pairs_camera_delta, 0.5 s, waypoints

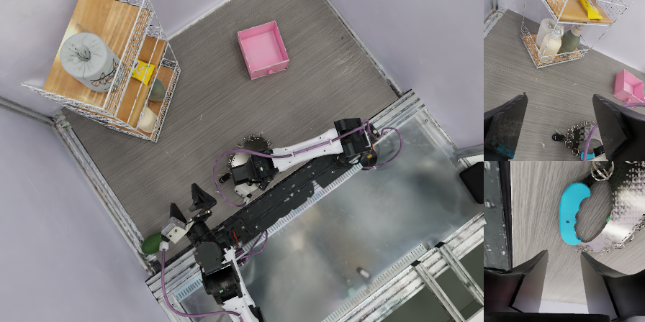R 85 11 1114, 2 11 99, -81 -59 8, 46. L -163 104 874, -60 -77 23, 68 -64 -36, 85. Camera 1181, 0 -11 -99

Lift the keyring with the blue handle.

R: position x=-2 y=+1 z=+29 rotation rx=-0.2 ry=-0.2 rz=+0.1 grip=+1 | L: position x=+0 y=+0 z=+0
